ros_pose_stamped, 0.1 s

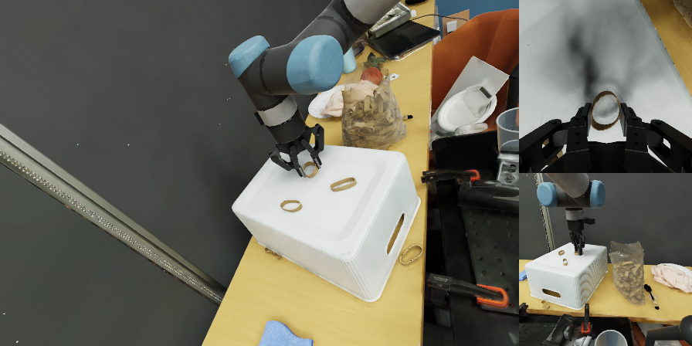R 638 47 185, 0 0 -100, -62 -78 0, 32. Camera 295 380 577, 70 -43 -57, -71 -52 -48
pose: {position: {x: 0.6375, y: 0.0472, z: 0.1846}, orientation: {x: 0.944, y: -0.329, z: 0.000, w: 0.002}}
gripper: {position: 0.0319}

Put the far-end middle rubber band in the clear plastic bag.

pose: {position: {x: 0.6368, y: 0.0414, z: 0.1906}, orientation: {x: 0.944, y: -0.331, z: 0.003, w: 0.004}}
gripper: {position: 0.0277}
